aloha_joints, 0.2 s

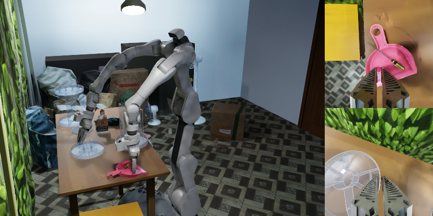R joints 10 -17 -134 -50 124 -25 -6, 545 -139 24, 39 14 -91, 34 -94 0, 16. L joints -27 46 148 -79 -131 38 12, 318 361 25, 0 0 -100, -10 -99 0, 16. Base. Camera 770 1783 957, -39 -86 -34, -91 41 0
[-0.468, 0.797, 2.591, -1.387, -2.280, 0.656, 0.215, 0.13, 0.178, -0.290, -2.332, -0.865, 2.160, -0.431, -0.107, 0.14, 0.000, 0.000, 0.000]

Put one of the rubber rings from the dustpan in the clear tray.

[-0.468, 0.808, 2.592, -1.380, -2.298, 0.656, 0.223, 0.14, 0.178, -0.290, -2.332, -0.865, 2.160, -0.431, -0.107, 0.15, 0.000, 0.000, 0.000]
